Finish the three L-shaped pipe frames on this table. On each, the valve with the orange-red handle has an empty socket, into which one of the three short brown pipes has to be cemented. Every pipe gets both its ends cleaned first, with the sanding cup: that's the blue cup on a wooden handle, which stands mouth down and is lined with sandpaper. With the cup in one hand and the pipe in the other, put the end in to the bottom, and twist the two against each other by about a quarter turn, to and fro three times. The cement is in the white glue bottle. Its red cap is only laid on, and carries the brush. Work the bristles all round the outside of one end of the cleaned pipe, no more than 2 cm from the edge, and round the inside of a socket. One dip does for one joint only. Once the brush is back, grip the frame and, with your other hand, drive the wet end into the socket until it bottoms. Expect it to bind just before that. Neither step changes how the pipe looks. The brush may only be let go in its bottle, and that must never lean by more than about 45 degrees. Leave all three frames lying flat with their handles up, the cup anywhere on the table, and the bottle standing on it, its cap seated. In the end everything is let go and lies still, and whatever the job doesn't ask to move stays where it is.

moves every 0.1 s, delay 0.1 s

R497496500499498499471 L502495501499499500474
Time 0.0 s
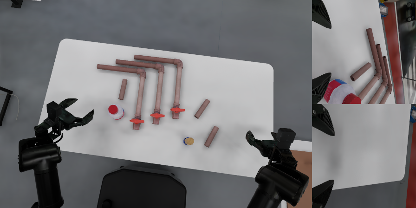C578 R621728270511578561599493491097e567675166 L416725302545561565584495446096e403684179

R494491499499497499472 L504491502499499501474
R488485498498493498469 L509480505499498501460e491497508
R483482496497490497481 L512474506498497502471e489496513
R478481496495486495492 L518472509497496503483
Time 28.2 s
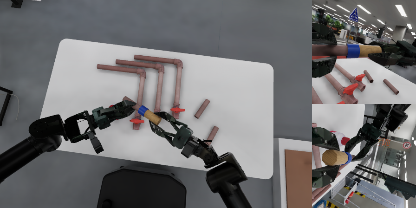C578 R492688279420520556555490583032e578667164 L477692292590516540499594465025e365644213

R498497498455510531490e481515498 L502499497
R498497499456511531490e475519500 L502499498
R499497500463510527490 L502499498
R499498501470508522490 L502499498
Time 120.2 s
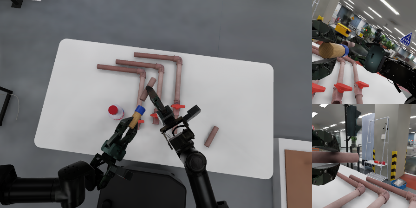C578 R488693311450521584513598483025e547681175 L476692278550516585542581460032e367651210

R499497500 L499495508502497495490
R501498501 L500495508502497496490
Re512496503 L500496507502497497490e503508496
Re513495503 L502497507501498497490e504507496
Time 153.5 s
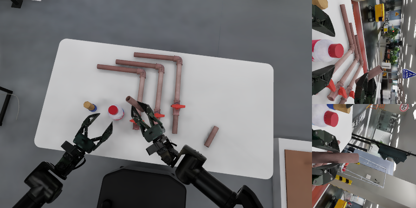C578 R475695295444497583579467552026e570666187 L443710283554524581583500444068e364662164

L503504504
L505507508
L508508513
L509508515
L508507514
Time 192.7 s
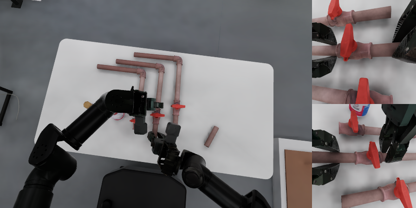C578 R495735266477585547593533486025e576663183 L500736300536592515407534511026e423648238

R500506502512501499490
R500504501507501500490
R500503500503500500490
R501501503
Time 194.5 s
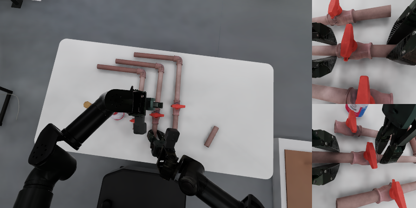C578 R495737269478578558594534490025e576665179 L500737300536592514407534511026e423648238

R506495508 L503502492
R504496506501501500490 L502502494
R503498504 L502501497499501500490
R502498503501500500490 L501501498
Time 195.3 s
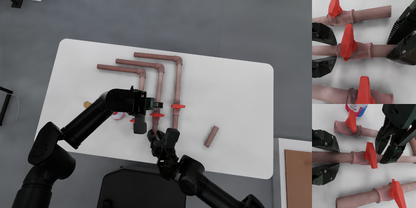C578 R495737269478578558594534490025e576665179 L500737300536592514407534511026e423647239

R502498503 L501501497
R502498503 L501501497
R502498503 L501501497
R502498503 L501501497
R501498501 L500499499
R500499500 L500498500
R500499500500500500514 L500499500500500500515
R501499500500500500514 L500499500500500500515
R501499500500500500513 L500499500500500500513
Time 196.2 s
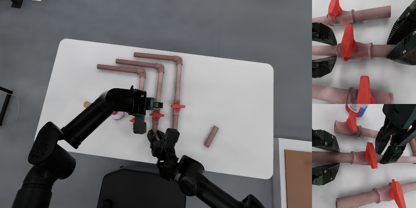C578 R495737269478578559594534491029e576665179 L500736300536592513407535511030e423646239

R500500499500500500506 L499499502500500500506
L499499502
L500499502
L501498502
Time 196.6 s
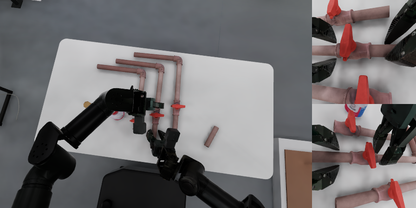C578 R495736269478578559594534491038e576665179 L500737299536593513407535511039e423646239

L500499502
R502495496 L498493500501499500500
R505490493 L495488499
R512482491499502499500 L492476496498496500500
R518477489499504497500 L489467496497494501500
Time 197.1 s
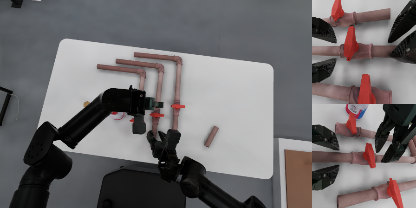C578 R497733267478578559594533490038e578664178 L498732299535593514406534509039e419647239

R521478492500504497500 L489462498498494500500
R521484494500503498500 L489464498498494500500
R523487495499504497500 L489467498498493501500
R528492496499505496506 L485469498498491502505
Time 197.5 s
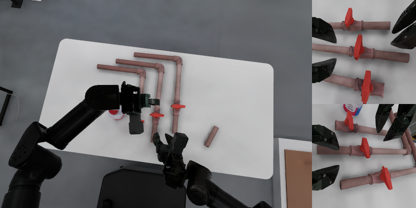C578 R505726264485579559594529485038e583660175 L493718299531594514405532499039e410646239

R531496498499506496506 L481471497497490502505
R523500498499504497500e505497490 L486482498498494500500
R523501498500504497500e505498490 L482490498498493501500
R530503497499506496500 L472494497496490502500
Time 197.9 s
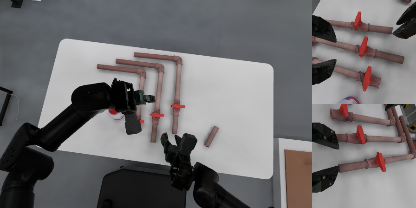C578 R516724263493580559594525478043e587657172 L487708299527595515405529487043e404646237

R537504497499507495500 L466496497496489502506
R537503498499507495500 L465498498496488503506
R537503497499507494506 L465500496496488503508
R537503498499506495506 L466499497496489502505
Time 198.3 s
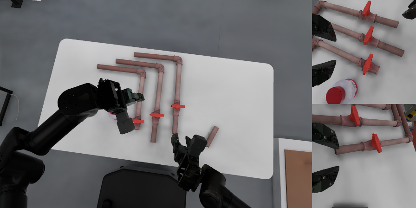C578 R530725262504581558593518469044e590654169 L473706298521597514408524470048e396648234

R536503497499506495507 L464500497496489502506
R538503497499507495500 L464499497496488503500
R537504497498507495500 L464500496496488503506
R538505497498507494500e503497491 L466499497496489502505e479492493
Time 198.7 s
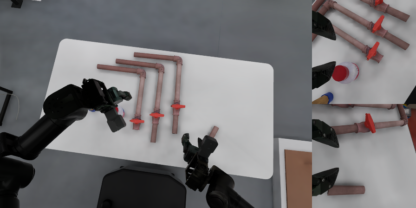C578 R544726261515581556591511460051e593650166 L459705297515598512413519454054e388647231

R538505498499507494500e502498491 L465499497496489502506e479490493
R537506496499507495500 L464498498497489503505
R534505497499506496500 L464499498497488503505
R529504498499506496500 L465501497496488503500
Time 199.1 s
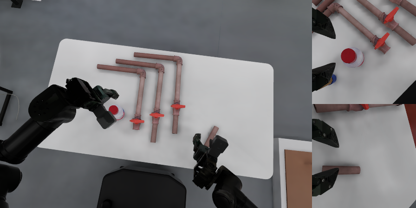C578 R558727261526581553588504452051e594648163 L445705297510599509422514439060e380645228

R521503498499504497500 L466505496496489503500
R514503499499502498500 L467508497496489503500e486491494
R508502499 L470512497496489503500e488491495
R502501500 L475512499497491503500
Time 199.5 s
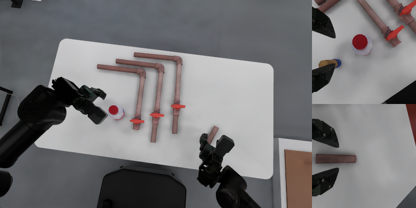C578 R566728260531580551585500448051e595647163 L431707296505600505432507427062e375643225

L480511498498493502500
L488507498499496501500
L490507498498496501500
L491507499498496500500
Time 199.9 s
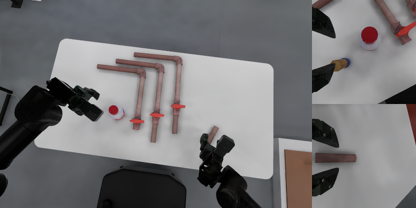C578 R566728260531580551585500448051e595647163 L425710295502600503439504421062e373642224

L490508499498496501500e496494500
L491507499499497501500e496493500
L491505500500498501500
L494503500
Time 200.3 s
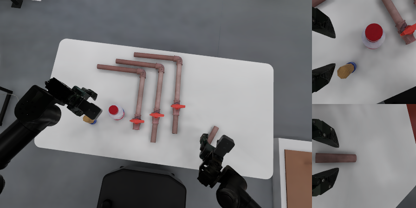C578 R566729260531580551585500447051e595647163 L422712295501600501442502418062e372641224

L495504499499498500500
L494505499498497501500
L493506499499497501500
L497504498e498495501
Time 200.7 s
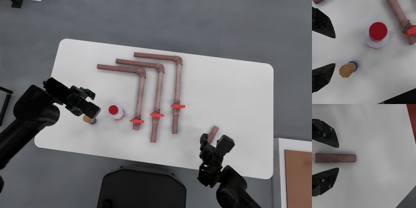C578 R566729260531580551585500447051e595647163 L420713295500600501445501417062e372640223

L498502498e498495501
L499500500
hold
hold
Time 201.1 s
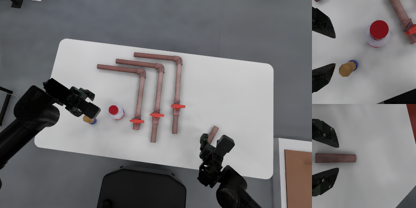C578 R566729260531580551585500447051e595647163 L419714295500600500445500416062e371639223

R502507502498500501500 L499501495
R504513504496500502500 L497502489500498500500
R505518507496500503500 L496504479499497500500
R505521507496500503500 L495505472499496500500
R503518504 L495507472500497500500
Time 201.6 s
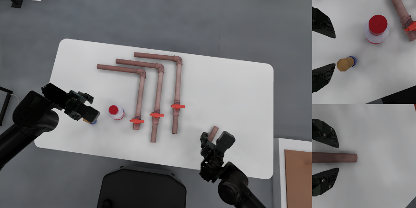C578 R567734262529584547585500448051e594648165 L418714290500600500448500414062e368639220

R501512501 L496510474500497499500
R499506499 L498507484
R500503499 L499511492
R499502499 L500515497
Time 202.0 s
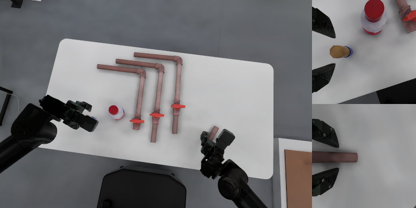C578 R568738263528585545585500447051e593650166 L416717282501600501451501413062e363639215

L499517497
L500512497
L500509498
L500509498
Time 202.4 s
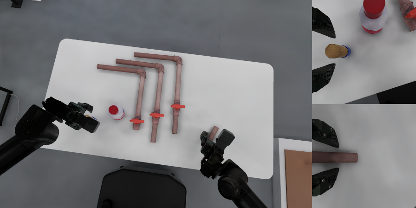C578 R568738262528585545585500448051e593650166 L416722282501600501452501413062e364640215

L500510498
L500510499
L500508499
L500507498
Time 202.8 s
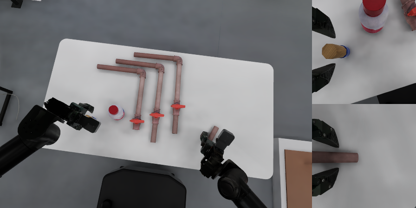C578 R568739262528585545585500448051e593650166 L416725282501600501452501413062e364641215

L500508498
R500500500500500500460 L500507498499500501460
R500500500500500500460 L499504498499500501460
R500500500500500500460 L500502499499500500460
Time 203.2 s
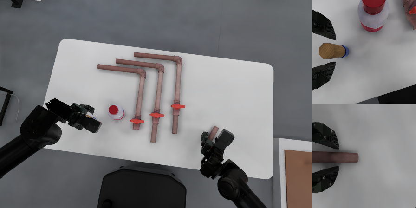C578 R568739262528585545585500448034e593650166 L416727281500600501451501413045e365642215

R500500500500500500475 L499501500500500500464
R500499500500500500475 L499501500500500500470
R500499500500500500475 L499500499500500500469
L499500499500500500469
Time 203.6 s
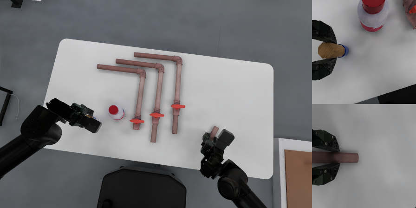C578 R568739262528585545585500448025e593650166 L416727281500600500451500413032e365642215

L500501499
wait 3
R498494502501500501490 L501494500
R495488503502500503490 L501487500501499499490
R491476507503501506490 L502473501502498497490
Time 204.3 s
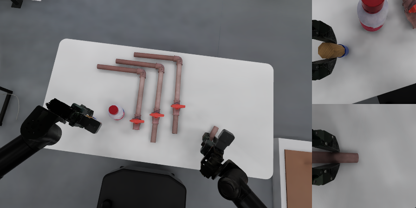C578 R567737262527585546585501448025e593650166 L416726281501600500451501413032e364641215

R487468509504500508490 L503462503504498496490
R482462514506500510490 L504450504505498496490
R479460517507500511490 L505444504505498495490
R477467518507500511490 L508448506507497494490
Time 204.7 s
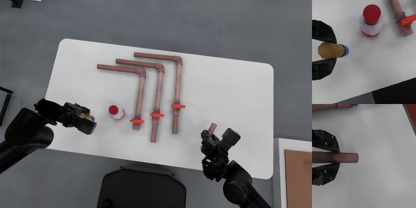C578 R560725266516585550584515448026e596646165 L418711281506600505454507411032e360636212

R476475518506500511490 L510457505508497493490
R484487511504500507490 L508474503505498495490
R482489514505500508490 L511483503506497494490
R475490517506500511490 L518486502509495491490
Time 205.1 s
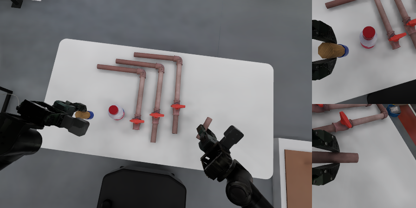C578 R552717272505582557581530449026e596645165 L422697283514598514459519411032e356631209

R471490518506500512490e491516502 L522491501511494488490
R471490518506500512490e489518502 L524498500511494488490
R470490518506500513490 L524501499511494488490
R471490518506500513490 L525500499511494487490
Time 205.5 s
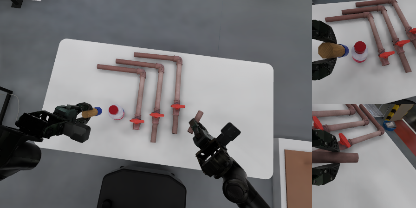C578 R541712279491577564575547453026e593650166 L431694284528591532472539412032e353630204

R472490518506500512490 L524501499511494487490
R472490518505501512490 L525501499511494488490e499512488
R471490518505501513490 L525501496511494488490e500515488
R471489519506500513490 L526501495511494487490
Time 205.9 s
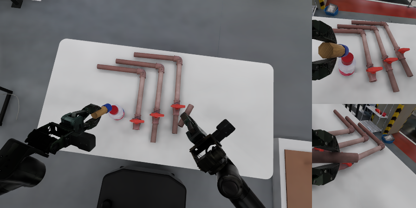C578 R529708286479569569565563458026e589655168 L441693285540577550490558419032e352633199

R472489520507500512490 L525501492510494487490
R472489520506500512490 L525500491510494487490
R471489519506500512490 L526500490510495487490
R470489519506500512490e478520506 L526500490511494487490
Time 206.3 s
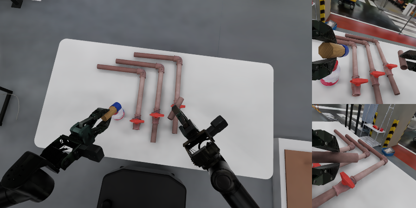C578 R517704293467557575553577464026e583661170 L451692284547558566509572431032e353640195

R470490518506500513490e476520506 L526501490511494487490
R471490518506500513490 L526502488510494487490
R472491518506500512490 L525501490510494487490
R470490518506500512490 L525502490510494487490
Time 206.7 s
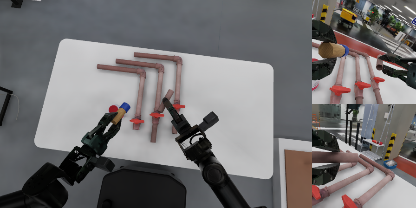C578 R504699301457542580536589473026e574669174 L462690281549533581532580448032e359653189

R472490517505500512490 L523502494509495489490
R477491514504500510490 L520504497506497491490
R482493512503500507490 L515501501505497493490e518521490
R488496507502500504490 L508501501503498497490e512513492
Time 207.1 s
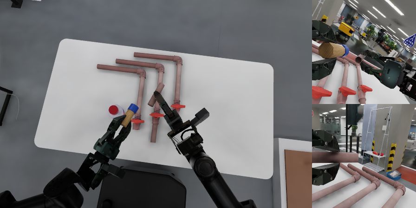C578 R496696307453532582524594478026e568672176 L470690280548518586544580459032e365662184

R490496506502500504490e489506502 L506501502502499498490
R491496506502500504490 L506499504503499497490
R491497506502500504490 L508499504503498497490
R493498505502500503490 L507499504502499498490
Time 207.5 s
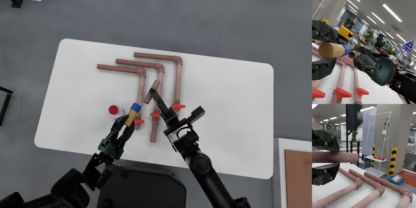C578 R492694309451526583519596481026e564674178 L472690280547512588549579463032e369666182

R493498505501500503490 L506498504502499498490
R495498503 L503498504
R494497503501500502490 L504498504
R494497504502500502490 L505497506502500499490
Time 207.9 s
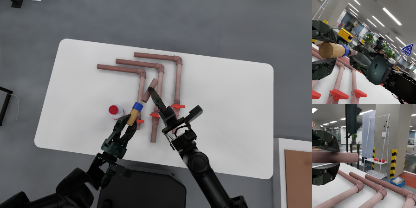C578 R490694310450524583516597482026e562675179 L474691281546510588551578465032e372669182

R493497504 L505498507
R496498503 L503499505
R498499502 L501498503
R500500501 L501498501
